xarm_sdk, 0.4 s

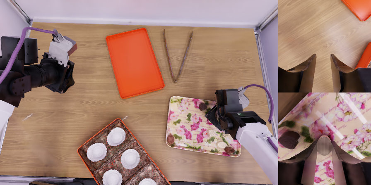R 295 -302 22, 30 -30 -91, -70 -72 1, 27. L 381 244 197, 50 -27 -82, -49 -87 -1, 29. Camera 171 3 752, 29 1 -96, 3 -100 0
right.set_servo_cartesian([294.9, -302.4, 22.1, 179.7, -24.9, -44.0])
right.set_gripper_position(268)
left.set_servo_cartesian([380.7, 244.4, 197.0, -179.6, -34.8, -29.4])
left.set_gripper_position(286)

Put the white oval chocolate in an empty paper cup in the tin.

right.set_servo_cartesian([290.2, -291.3, 60.8, 180.1, -24.5, -43.7])
right.set_gripper_position(222)
left.set_servo_cartesian([380.8, 244.6, 197.0, -179.6, -34.8, -29.4])
left.set_gripper_position(275)
